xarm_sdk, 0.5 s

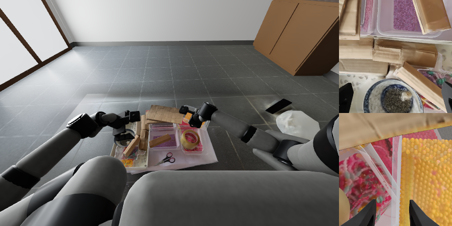R 522 -74 285, 29 16 -94, 87 -45 20, 34. L 419 255 367, 26 -40 -88, -96 -17 -21, 89. Base. Camera 64 59 853, 69 1 -72, 1 -100 -1
right.set_servo_cartesian([522.3, -74.2, 284.8, 168.2, -15.6, 66.1])
right.set_gripper_position(321)
left.set_servo_cartesian([419.0, 255.5, 367.3, -166.5, -25.3, -85.8])
left.set_gripper_position(844)
base.move(0.0, 0.0, 0.0)

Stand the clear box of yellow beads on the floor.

right.set_servo_cartesian([526.5, -73.7, 285.4, 167.8, -16.1, 65.6])
right.set_gripper_position(0)
left.set_servo_cartesian([419.0, 255.4, 367.3, -166.4, -25.3, -85.9])
